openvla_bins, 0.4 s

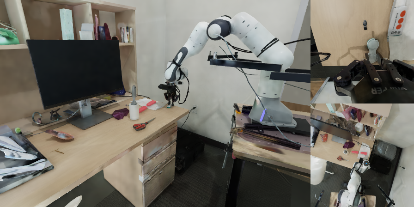R 130 6 1387, 0 93 36, -77 -23 59, 29. Camera 521, 0 -93 -36

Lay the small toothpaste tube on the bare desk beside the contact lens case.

129 128 127 128 128 128 115
